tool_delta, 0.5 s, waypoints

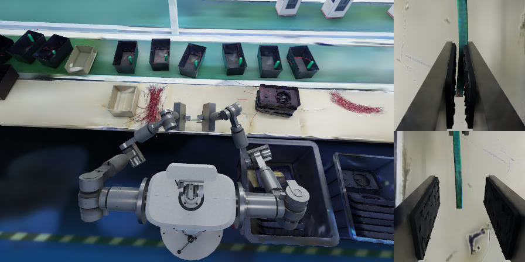R 31 1217 720, -41 82 40, 4 -42 91, 32. L -43 1242 733, 35 85 38, -4 42 -91, 4. Camera 1324, 1 89 46, 100 -1 0

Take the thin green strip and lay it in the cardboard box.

R500499495500500499499 L499499498501501500496
